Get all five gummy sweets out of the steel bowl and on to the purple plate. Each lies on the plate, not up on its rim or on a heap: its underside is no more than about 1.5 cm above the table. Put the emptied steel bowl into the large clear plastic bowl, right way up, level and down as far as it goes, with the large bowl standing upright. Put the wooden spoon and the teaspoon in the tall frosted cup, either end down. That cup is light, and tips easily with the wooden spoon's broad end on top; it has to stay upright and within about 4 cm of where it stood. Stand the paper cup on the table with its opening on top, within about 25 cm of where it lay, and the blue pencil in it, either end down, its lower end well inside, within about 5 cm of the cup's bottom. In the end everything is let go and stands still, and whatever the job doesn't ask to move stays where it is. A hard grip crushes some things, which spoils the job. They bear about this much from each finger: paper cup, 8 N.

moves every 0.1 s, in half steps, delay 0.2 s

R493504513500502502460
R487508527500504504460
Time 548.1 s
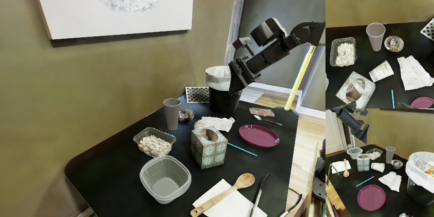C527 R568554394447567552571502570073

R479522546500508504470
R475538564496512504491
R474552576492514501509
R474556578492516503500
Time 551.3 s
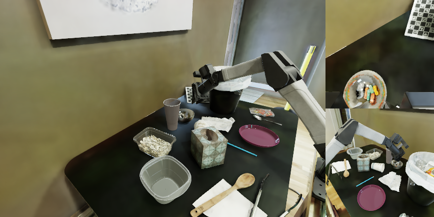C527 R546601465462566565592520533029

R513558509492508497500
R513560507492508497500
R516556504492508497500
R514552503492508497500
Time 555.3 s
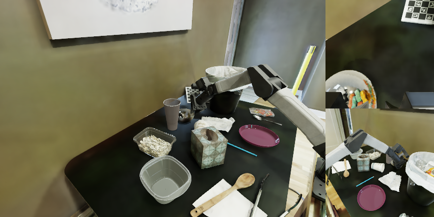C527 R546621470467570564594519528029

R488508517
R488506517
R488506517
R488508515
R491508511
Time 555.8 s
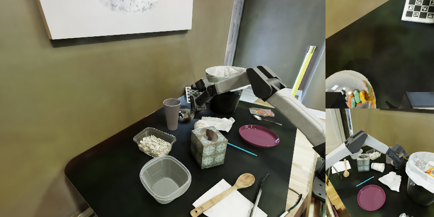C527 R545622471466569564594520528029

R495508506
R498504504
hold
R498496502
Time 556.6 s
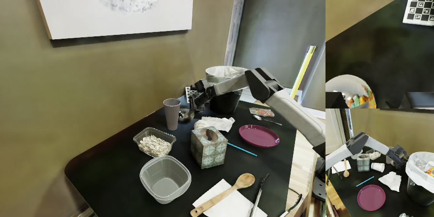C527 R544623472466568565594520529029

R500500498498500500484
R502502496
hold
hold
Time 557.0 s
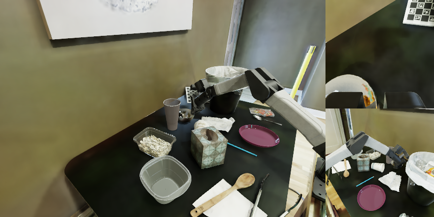C527 R544623473465567565594520529004

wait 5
R503490494496500498497
R505480492
R507464495498500496497
R510448497501500494497
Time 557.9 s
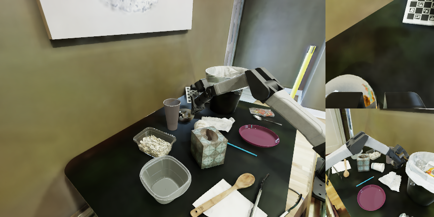C527 R544623472466569564594520528004

R522430502503500490497
R533414507508500485497
R549398513514500479497
R564382519519498474497
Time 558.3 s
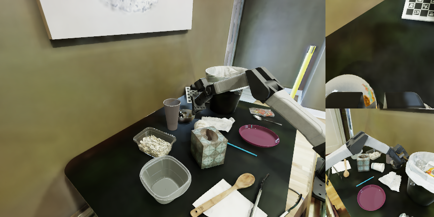C527 R546622470469572562595518527004

R578372522523498472497
R588372523523498470497
R597384516521496468497
R598402506518494466497
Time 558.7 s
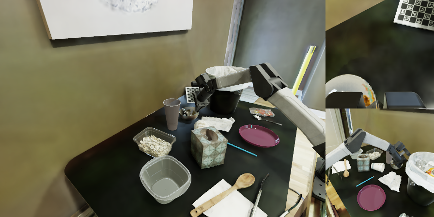C527 R553613471477573564596505529004

R598418490511490467497
R593424479509488467497
R589428471507484471497
R586424466509480473497
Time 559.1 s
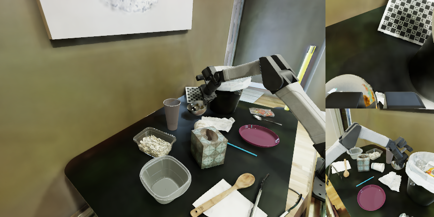C527 R566605471485574566594491532004

R584428464508478477497
R582432462508476479497
R580438462508474483497
R578446462508472485497
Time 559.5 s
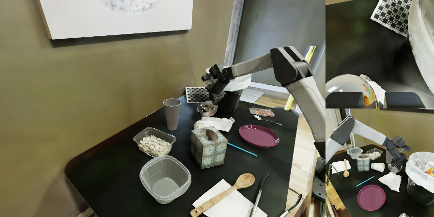C527 R579602463490577563590480539004

R574450465507472487497
R571452471509470489497
R569452477509470491497
R570454479509470491497
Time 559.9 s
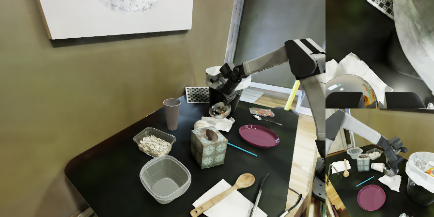C527 R592600455492581558584474548004

R572456481511472489497
R572458479509472489497
R573462477509470487497
R572464479509470487497
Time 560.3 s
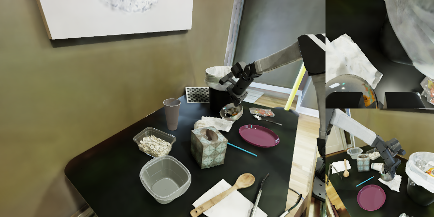C527 R605599449493584554577470556004

R573466475507470487497
R573468475508470485497
R573470471508470485497
R574474467508470485497
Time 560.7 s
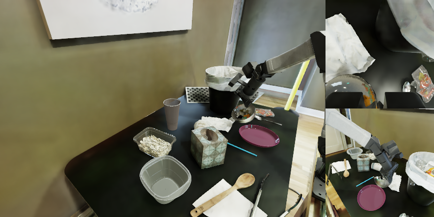C527 R618598445494585552570467563004

R570478467508470485497
R561480474508472485497
R546478481509474487497
R535478488509478489497
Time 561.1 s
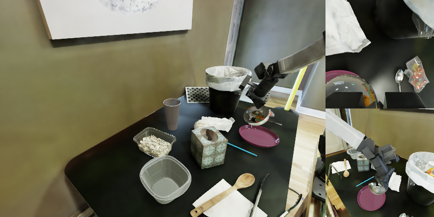C527 R630598439496587550562463570004

R529478489511482493497
R525478492511484493497
R523480492511488495497
R519480496513488495497
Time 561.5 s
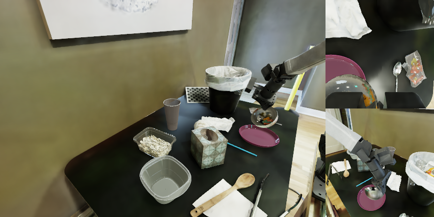C527 R636599436497588548556462573004

R512478499512490497497
R512478499512490497497
R512476501514492497497
R514476499512492497497
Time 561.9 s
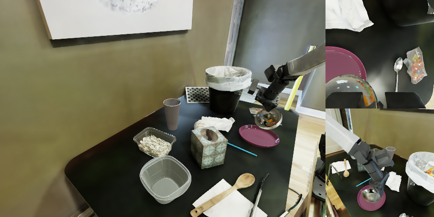C527 R638600435497588547555462575004

R512476501514492499497
R508476505514492499497
R503476506514492499497
R499474508514492499497
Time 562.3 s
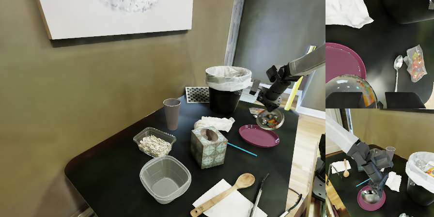C527 R640600434498589546554462575004

R499474508514492499497
R499474508514492499497
R501476510512494499497
R501484510510496499497
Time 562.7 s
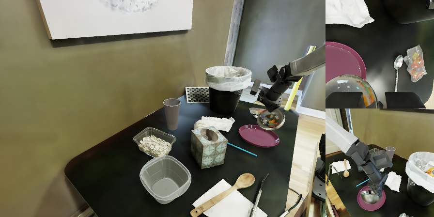C527 R640599433497588548553461575004

R501494508
hold
R500504498
hold
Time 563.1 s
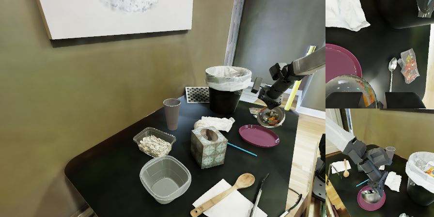C527 R640597435496585552551457574004

hold
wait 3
R506494503503504488497
R514488505509508475497
R506484505514508461497
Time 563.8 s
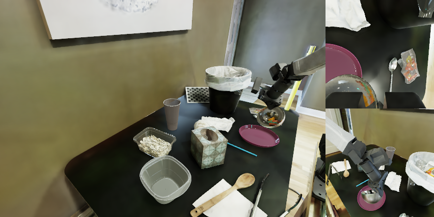C527 R640597435496585552551457574004

R498478504519508450497
R488474503522506446497
R491470505524508442497
R496468504524510440497
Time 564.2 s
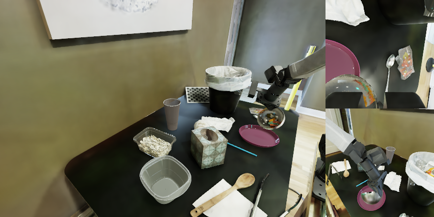C527 R638598433510582556543445572004

R496468504524512438497
R492470501524512438497
R490478499524512438497
R487492491520512438497
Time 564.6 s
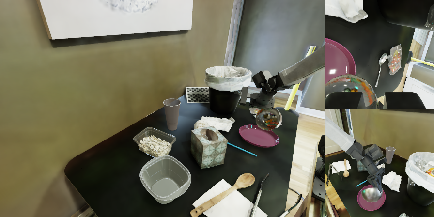C527 R633595433530570565527429565004

R485498486516512437497
R480496484517512435497
R475490485521512436497
R470490483520512438497
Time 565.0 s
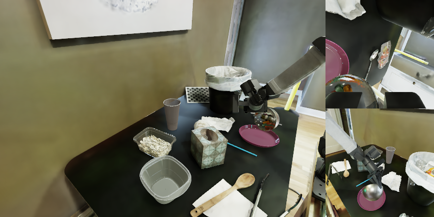C527 R628596432546555570507420559004

R466492480520512438497
R468496481518510444497
R472500481513508451497
R484498482510510465497
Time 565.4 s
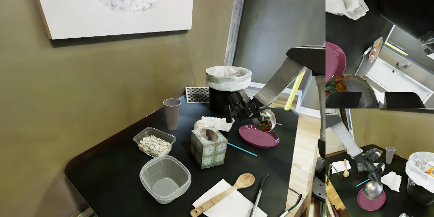C527 R621598431558535573485416552004

R488494483509510471497
R487496485509508473497
R485502484507506473497
R486506482503506474497
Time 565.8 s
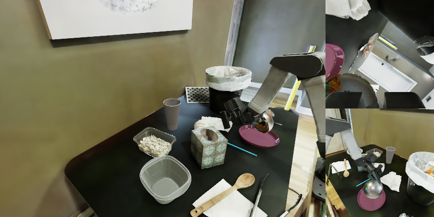C527 R619598430562524574476416548004

R488506483502506476497
R488502483502506476497
R490504483502506478497
R490506481500506478497
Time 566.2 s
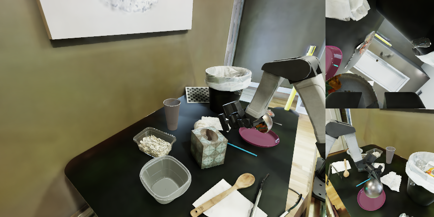C527 R617598430564517575469417546004

R490508481500506480497
R490508483500506482497
R492512481498506484497
R494516481495506485497
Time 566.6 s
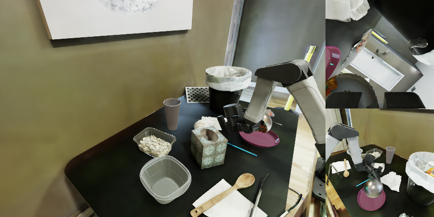C527 R616598430565512575464418544004

R496516481495506487497
R496516483495506489497
R498516484495506489497
R497516486495506489497
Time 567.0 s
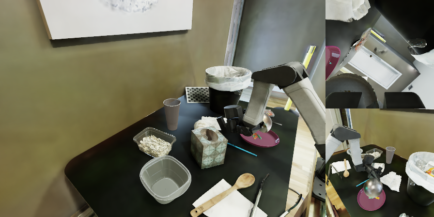C527 R615598429565510575462419544004

R497516486495506489497
R495516485495504489497
R495512487495504491497
R497504494
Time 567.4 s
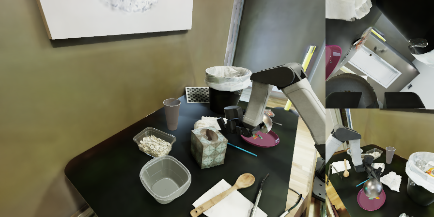C527 R615600428566510574460420546004

hold
hold
hold
hold
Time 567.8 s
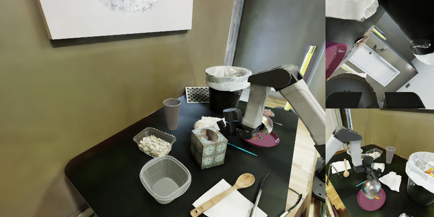C527 R615600427568509573460421547004

R498500504
hold
hold
hold
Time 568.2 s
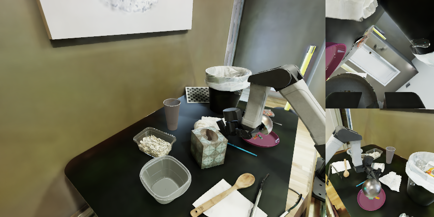C527 R615600427568508573460421546004

hold
R500498504494498501497
R497492508490496501497
R494480516491492509497
R489464525496490520497
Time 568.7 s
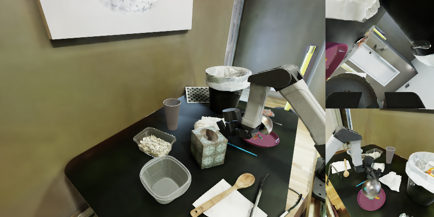C527 R615601427568510573458424550004

R485460531499488530497
R483466532499488534497
R485480527495490534497
R490488519489492533497
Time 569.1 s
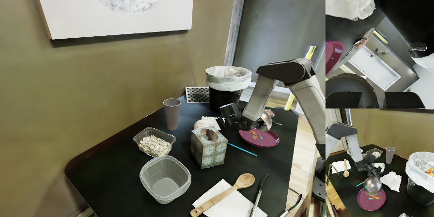C527 R613595430564516575462422550004

R491492511486494535497
R491488507486496537497
R490484501486500539497
R488482497484502541497
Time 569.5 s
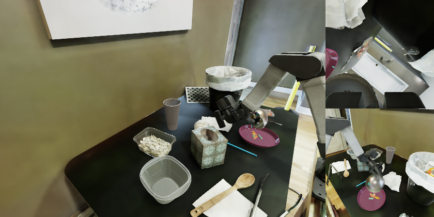C527 R610593433559528575471420553004

R485480488482504540497
R482480482480506540497
R472476477478506540497
R467474472478508540497
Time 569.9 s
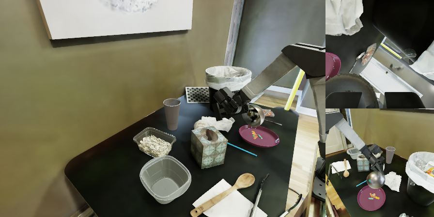C527 R608590434555543572485421559004

R451468471476508542497
R437462467476506542497
R427460466478506540497
R425466464476506536497
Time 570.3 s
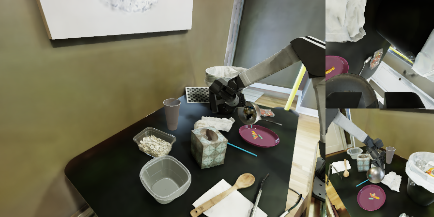C527 R600584434549558565500425566004

R423478462475506530497
R423494462473504525497
R424506458472504523497
R424508454472504521497
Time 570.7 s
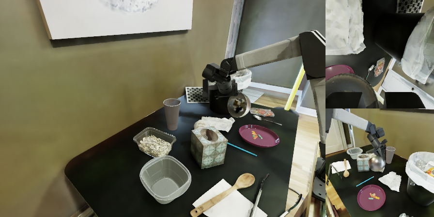C527 R587574433538568563512429569004

R422504454474504521497
R420502454477504524497
R422504452479504524497
R421508448480504522497
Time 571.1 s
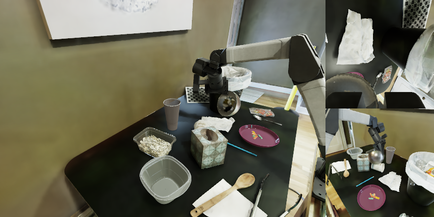C527 R573572429530576557519436575004

R421510446481504524497
R419510444483506524497
R422512440485508527497
R420512440487510529497
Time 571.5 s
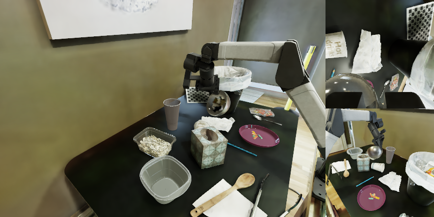C527 R560570424521581554525442578004

R422514438489512531497
R422516436491514533497
R422518434492516535497
R420518432494520538497
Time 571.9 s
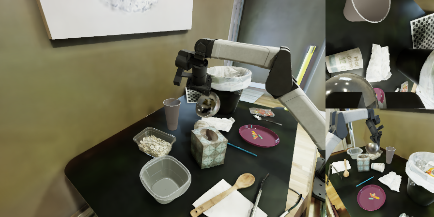C527 R547569417510584553534447577004

R418518431496522540497
R419520429498524542497
R421522428498528544497
R419522429497530548497
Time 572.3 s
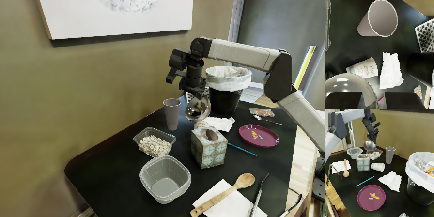C527 R537569408502584554546452574004

R419514427501532554497
R419504427502534559497
R423494424502536562497
R423482426505538567497
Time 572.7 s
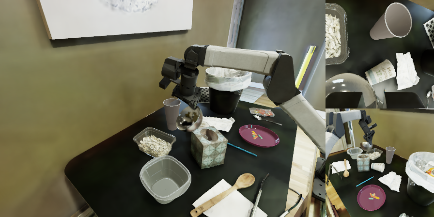C527 R530578396499585553559458568004

R429482426505538569497
R433484427505540567497
R435492429505540567497
R434496433505540565497
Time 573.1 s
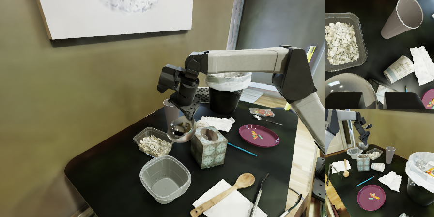C527 R524581383491584554575470559004

R440500434505540565497
R440500434505540565497
R442498434505540565497
R440496438505538565497
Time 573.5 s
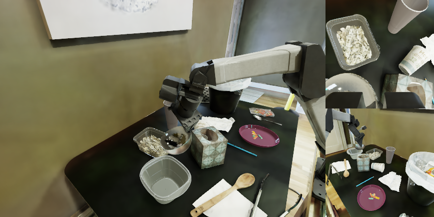C527 R520588370486580558587482546004

R446482460504530557497
R451480467503526553497
R456478473503524549497
R461480472504522545497
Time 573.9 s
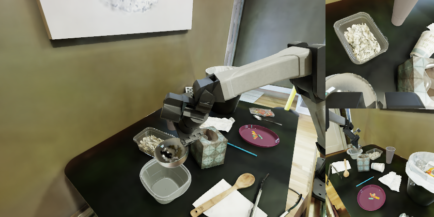C527 R516594360481576562593494536004

R465478472502518540497
R465476472500512536497
R468478479501510532497
R471476485501510530497
